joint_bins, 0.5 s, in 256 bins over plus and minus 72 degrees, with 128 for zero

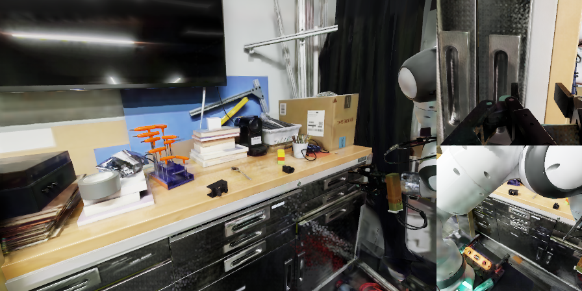R joints -36 55 -22 -101 120 98 -61, 562 -452 286, 97 18 -19, 18 6 98, 41. Camera 89 383 657, 91 -36 -23, -38 -92 -7

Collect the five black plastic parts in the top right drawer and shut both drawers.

126 139 136 138 139 128 126 127
